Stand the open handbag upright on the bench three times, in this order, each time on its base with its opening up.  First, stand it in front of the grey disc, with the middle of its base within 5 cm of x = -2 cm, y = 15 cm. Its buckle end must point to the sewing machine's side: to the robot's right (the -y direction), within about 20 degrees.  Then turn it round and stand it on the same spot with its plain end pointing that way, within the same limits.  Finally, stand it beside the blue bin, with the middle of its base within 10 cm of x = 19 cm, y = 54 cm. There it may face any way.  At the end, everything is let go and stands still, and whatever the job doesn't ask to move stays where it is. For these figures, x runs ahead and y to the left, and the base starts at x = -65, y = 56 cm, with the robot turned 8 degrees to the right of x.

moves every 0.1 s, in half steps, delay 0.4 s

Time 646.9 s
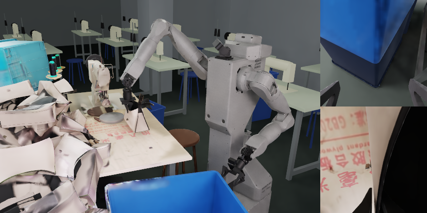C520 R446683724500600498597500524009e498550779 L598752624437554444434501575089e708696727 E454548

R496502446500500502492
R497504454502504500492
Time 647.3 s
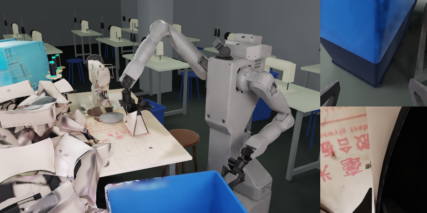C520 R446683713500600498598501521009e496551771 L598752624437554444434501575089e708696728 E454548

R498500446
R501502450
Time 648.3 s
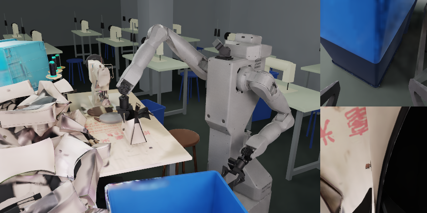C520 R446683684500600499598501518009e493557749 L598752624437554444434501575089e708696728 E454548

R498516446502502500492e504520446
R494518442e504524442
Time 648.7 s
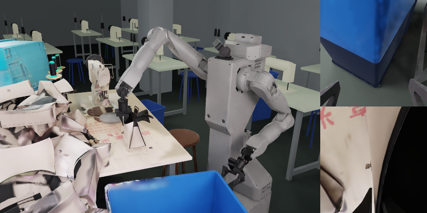C520 R445683672500600499599501516009e493560741 L598752624437554444433501575089e708696728 E454548

R501526488500502500492
R493524490
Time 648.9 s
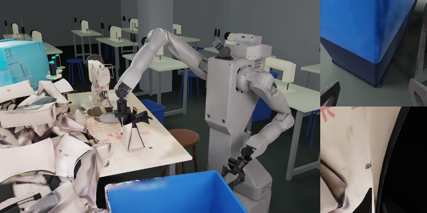C520 R444684667499600498599501514009e493561737 L598752624437554444433501575089e708696728 E454548

R499524492e503512478
R499516492e507506478
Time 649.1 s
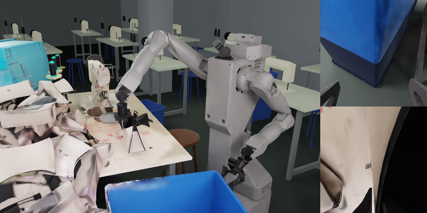C520 R445687664500600500599500515009e493563732 L598752624437554444433501575089e708696728 E454548

R497512490
R497512490
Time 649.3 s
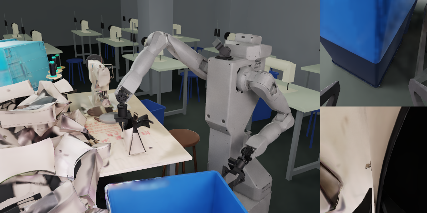C520 R445689663500600500599500515009e493565731 L598752624437554444433501575089e708696728 E454548

R498514494
R500516496
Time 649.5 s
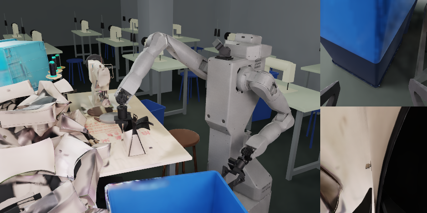C520 R445691663500600500599500513009e492566730 L598752624437554444433501575089e708696728 E454548

R502512494
R501506492e505502488
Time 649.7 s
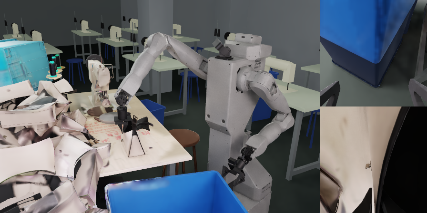C520 R445692663500600500599500513009e493567729 L598752624437554444433501575089e708696728 E454548

R501504492e505500488
R499502492
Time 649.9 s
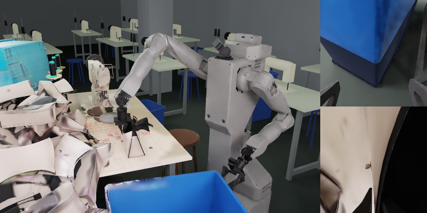C520 R444693663500600500599500513009e493567729 L598752624437554444433501575089e708696728 E454547

R500504496
R500504496
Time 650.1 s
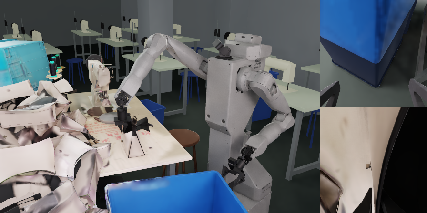C520 R444693663500600500599500513009e493567728 L598752624437554444433501575089e708696728 E454547

hold
R500502498500500500537
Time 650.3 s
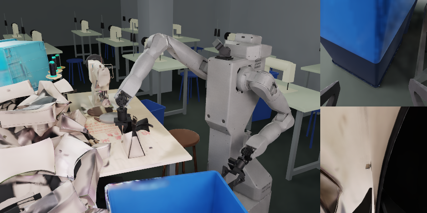C520 R445694662500600500599500513009e493567727 L598752624437554444433501575089e708696728 E454547

R500502500500500500537
R498502498500500500529
R500504502500500500508
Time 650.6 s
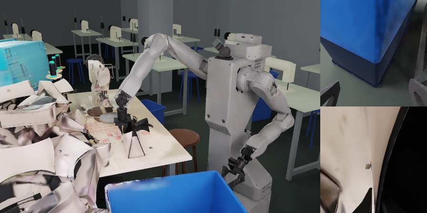C520 R445694662500600500599500513009e493567727 L598752624437554444433501575089e708696728 E454547

hold
hold
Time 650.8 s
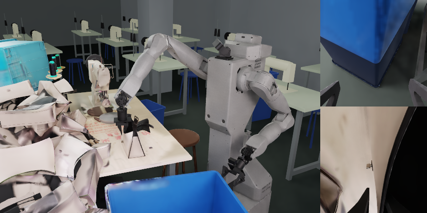C520 R445694662500600499599500513026e493567727 L598752624437554444433501575089e708696728 E454547

hold
R500474500
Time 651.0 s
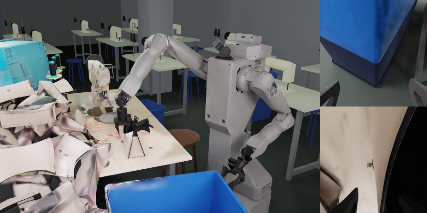C520 R444693662499600499599501513044e493567727 L598752624437554444433501575089e708696728 E454547

R500448500
R500416502
R496392498
R503386510
R513392519
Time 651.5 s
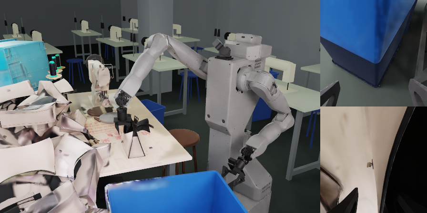C520 R445692662500600499599500513044e494566727 L598752624437554444433501575089e708696728 E454547

R524412533
R524428536
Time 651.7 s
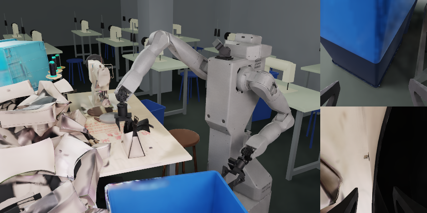C520 R446683661501600498599499514044e496561729 L598752624437554444433501575089e708696728 E454547

R518462523
R505486510
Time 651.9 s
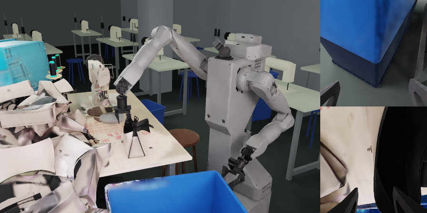C520 R446672662500600497599500514044e500554732 L598752624437554444433501575089e708696728 E454547

R498504506
R501508508
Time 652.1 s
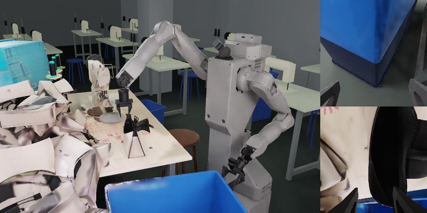C520 R449664665500600498599501514044e504548736 L598752624437554444433501575089e708696728 E454547

R500506506
R500506506
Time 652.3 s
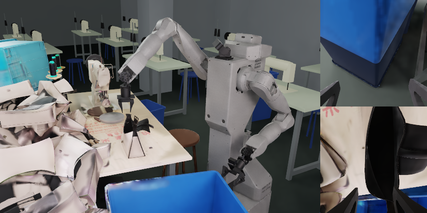C520 R450659666499600497599502514044e506545738 L598752624437554444433501575089e708696728 E454547

R500504504
R500504504
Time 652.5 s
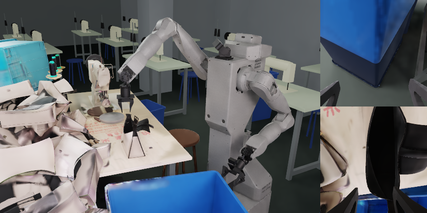C520 R450659666499600497599502514044e506545738 L598752624437554444433501575089e708696728 E454547

R498504502
hold
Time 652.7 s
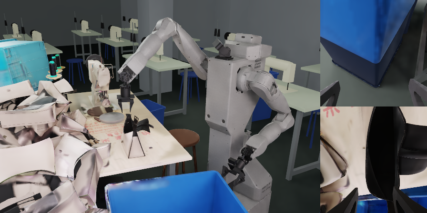C520 R450659666499600497599501514044e506545738 L598752624437554444433501575089e708696728 E454547

hold
hold
hold
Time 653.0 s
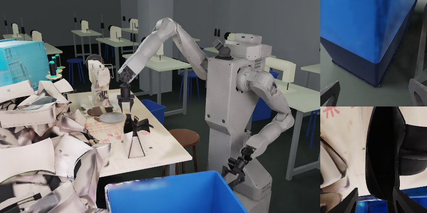C520 R450659666499600498599501514044e506545739 L598752624437554444433501575089e708696728 E454547

hold
hold
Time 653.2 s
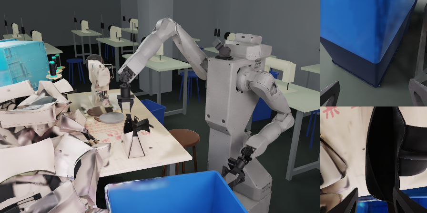C520 R450659667499600498599501514044e506545739 L598752624437554444433501575089e708696728 E454547

hold
hold
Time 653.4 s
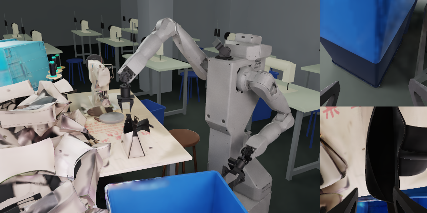C520 R450659667499600498599501514044e506545739 L598752624437554444433501575089e708696728 E454547

hold
hold
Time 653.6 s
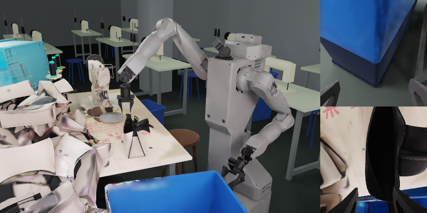C520 R450659667499600498599501514044e506545739 L598752624437554444433501575089e708696728 E454547

hold
hold
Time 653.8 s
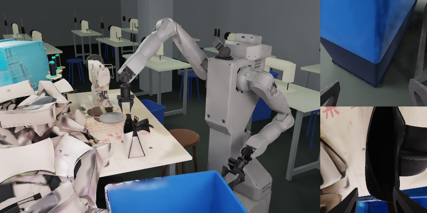C520 R450659667499600498599501514044e506545739 L598752624437554444433501575089e708696728 E454547

hold
hold
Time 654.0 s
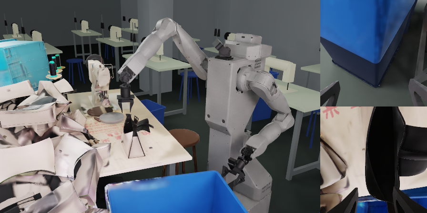C520 R450659667499600498599501514044e506545739 L598752624437554444433501575089e708696728 E454547

done
